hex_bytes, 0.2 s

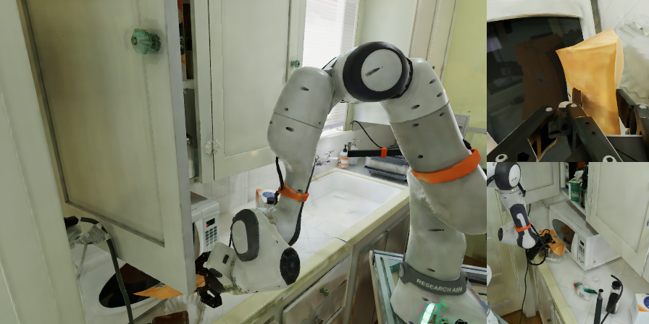R -137 553 641, -68 54 50, 23 80 -55, 35. Camera 684, 0 30 95, 100 0 0

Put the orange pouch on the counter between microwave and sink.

800800800800800800FF5
